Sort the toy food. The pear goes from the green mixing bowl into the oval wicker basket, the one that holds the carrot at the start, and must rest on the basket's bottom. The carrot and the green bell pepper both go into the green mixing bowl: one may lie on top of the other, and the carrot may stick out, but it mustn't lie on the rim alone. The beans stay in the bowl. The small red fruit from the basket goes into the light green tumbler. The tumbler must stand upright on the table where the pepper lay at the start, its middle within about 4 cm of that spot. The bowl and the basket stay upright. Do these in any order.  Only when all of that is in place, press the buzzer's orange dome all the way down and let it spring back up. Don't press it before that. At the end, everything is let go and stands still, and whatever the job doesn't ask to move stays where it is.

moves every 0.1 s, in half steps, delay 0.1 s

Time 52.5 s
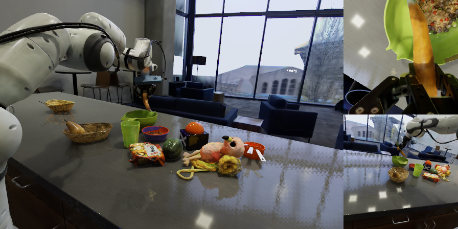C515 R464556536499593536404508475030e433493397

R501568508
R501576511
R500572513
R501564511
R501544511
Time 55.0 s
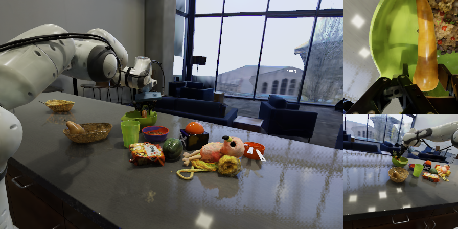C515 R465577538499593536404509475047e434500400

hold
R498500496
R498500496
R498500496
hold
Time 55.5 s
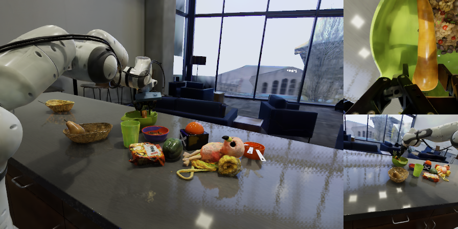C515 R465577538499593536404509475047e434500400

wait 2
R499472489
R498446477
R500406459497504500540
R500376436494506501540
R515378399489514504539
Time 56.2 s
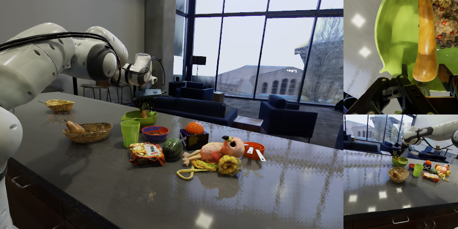C515 R465568537500593536404510475058e433495398

R528394368485522506530
R543434342482526506521
R550468327481528508512
R554492320481530508500
R552502318482530509500
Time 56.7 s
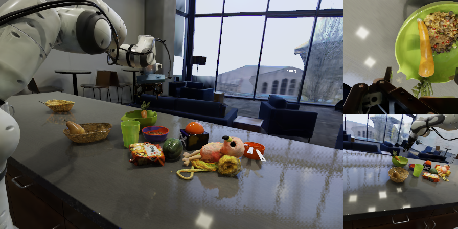C515 R475554518502596528401507486088e434478387

R550502319482530509500
R545498320482530509500
R543496324484532507500
R543494326485532509500
R541494329487530507500
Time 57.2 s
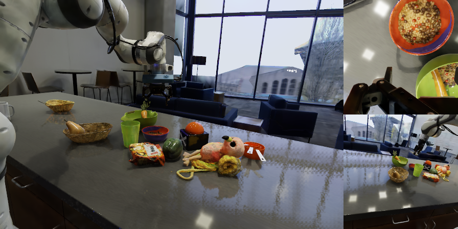C515 R488555490503599517400503501088e434466374

R542494331488530508500
R540498334488530508500
R540502337488530508500
R538518343488530508500
R537532347488530508500
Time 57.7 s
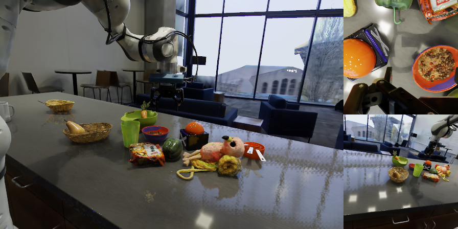C515 R500555463502600506401501516088e433460364

R531558357489530507500
R528576368491528505500
R510558408495520503500
R500534449500514500500
R492510478503508497500
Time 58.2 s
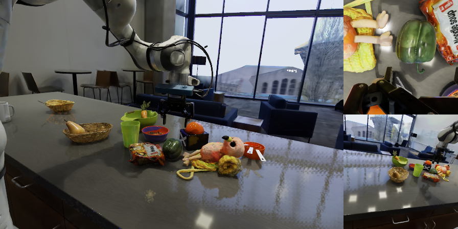C515 R507566442498600498404498528088e434458360

R491498492505506497500
R491496495505506497500
R491496495505506497500
R489496494504504498500
R489496494
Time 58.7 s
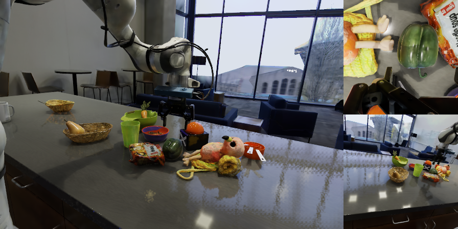C515 R507566441499600499405499530088e434457359

R493498497
R496500499
hold
R502502504
R503502505
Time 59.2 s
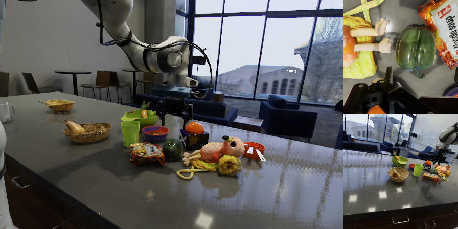C515 R506566440499600500405499531088e432456357

R503502505
R505502504
R505502504
R505502504
R505502504
R505502504
R505502504
R505502504
R505502504
R503502503
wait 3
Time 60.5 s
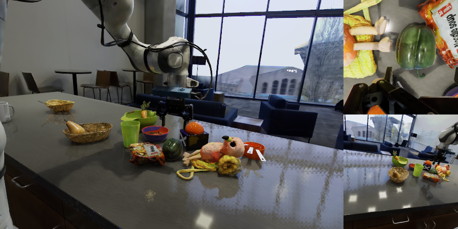C515 R506566441499600500405499531088e433457358

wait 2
R498528499500502500500
R500558500500506500500
R500574500500506500500
R500586500498506499500
R500580497500506497500
R497568497
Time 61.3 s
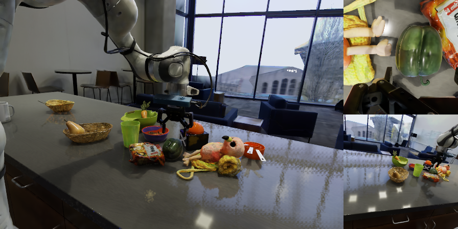C515 R507577442498600499405499533088e436459362

R495546496
R494536495
R493528497
R493526497
R493524497
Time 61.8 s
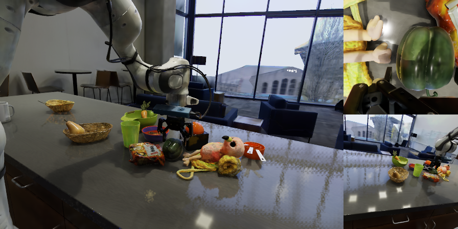C515 R507585442499600499406499533088e438462365

R493520497
R493520497
R493520497
R491522495
R491518495
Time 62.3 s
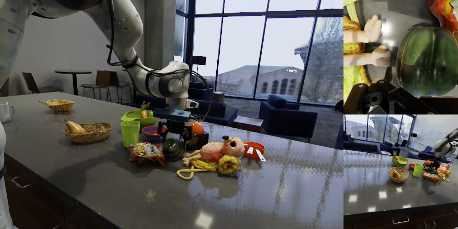C515 R507588442499600499406499533088e439463366

R491512495
R493508497
R493504497
R493502497
R493500497500502500460
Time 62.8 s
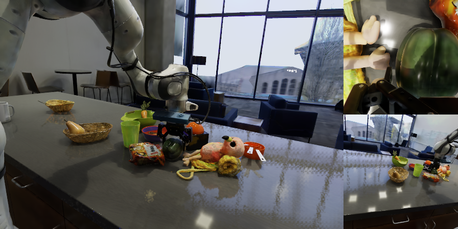C515 R507590442499600500406499534088e439463366

R495496496500500500460
R495494496500500500460
R497494497500500500460
R497494497500500500460
R497494497500500500460
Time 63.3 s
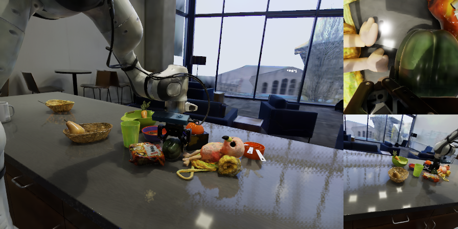C515 R506590441499600500406499534078e439463366

R498494499
R498496499
hold
hold
hold
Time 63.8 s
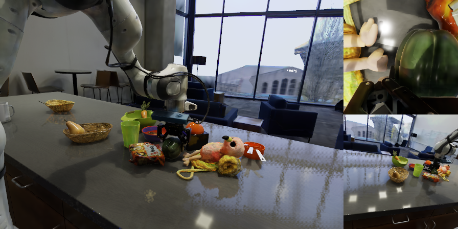C515 R506589441499600500406499534078e438462365

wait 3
R500470500
R500440500
R500394500
R501360498
R500338503502510501490
R497332507504520501490
R477354535506528499490
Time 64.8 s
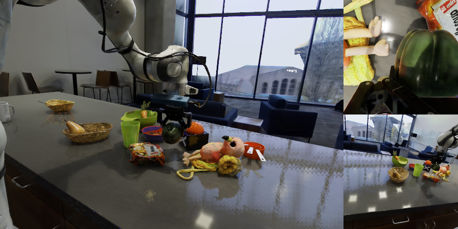C515 R506567442499600502408499538078e433457359

R457376563507532501490
R447426581506530502490
R444464588505526504490
R449492588503524503490
R469504567500518503490
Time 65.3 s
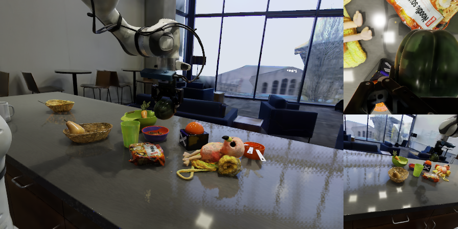C515 R495550454500600508416496554078e427454355

R475510572502518501490
R474514579504518501490
R470514591504520501490
R478514580504516501490
R476514584506516499490
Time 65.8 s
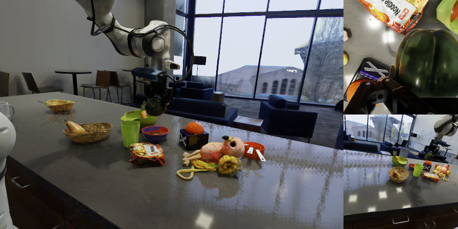C515 R486551465500599510423494563078e426455359

R475514588506518499490
R467514597506522499490
R476512584506516499490
R476514586506516499490
R477514589506518499490
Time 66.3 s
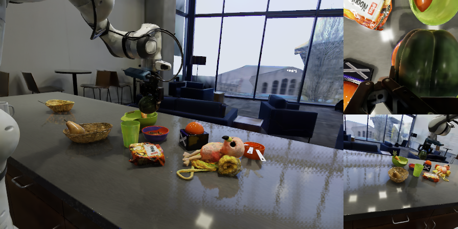C515 R478552477501599514430491571078e426458364

R470514597506522499490
R477514582504516498490
R475516585504516498490
R477516589505518497490
R473516597505520497490
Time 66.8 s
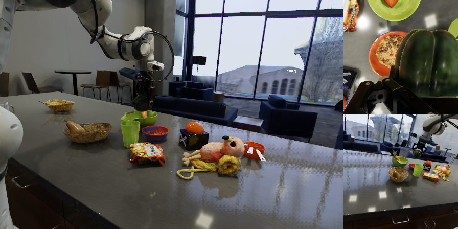C515 R469552489501599517439488578078e425461370

R482516583504516495490
R480518584504516495490
R481518587505518494490
R477518592505520494490
R483518581502516494490
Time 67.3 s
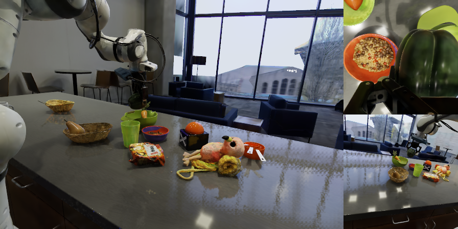C515 R461553502503598520449484584078e424465377

R488518575502514494490
R494518567501512493490
R500516560501512493490
R503516554501510493490
R506516546501508493490
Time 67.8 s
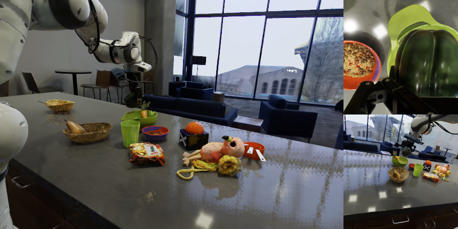C515 R454554511504597523455481588078e422469383

R508516540498508493490
R511514534498506493490
R510514532498506493490
R510514529498506493490
R510514529498506493490
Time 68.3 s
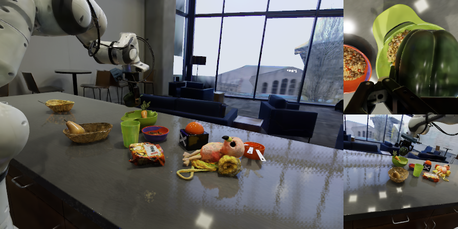C515 R452554516505597524459480589078e422472385

R512516523496504492490
R516516518495502493490
R518516512495500493490
R520514511495500493490
R519514508495500493490
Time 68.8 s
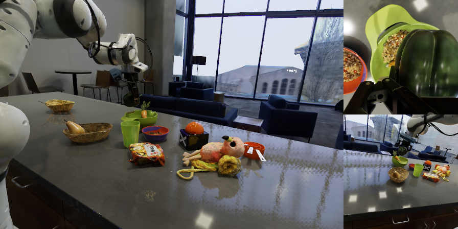C515 R451554518505597525460479589078e421474387

R518514507495500493490
R515512507497500495490
R511508506
R506504505
hold
